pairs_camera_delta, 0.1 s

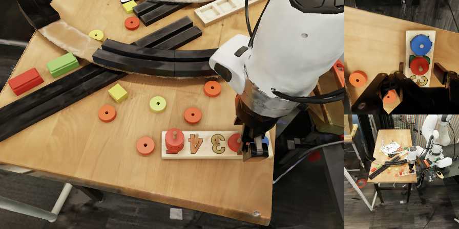R 132 42 546, 1 45 89, 0 89 -45, 54. Camera 544, 0 -46 -89

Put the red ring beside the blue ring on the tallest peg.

position x=-2 y=+9 z=+9 rotation rx=-0.6 ry=-0.5 rz=+0.3 grip=+1
